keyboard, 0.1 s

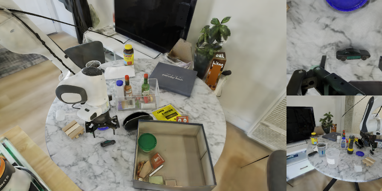R -173 682 409, 1 99 -16, 98 2 21, 88. Camera 743, 1 71 71, 100 -2 0

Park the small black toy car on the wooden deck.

> f1 k2 x1
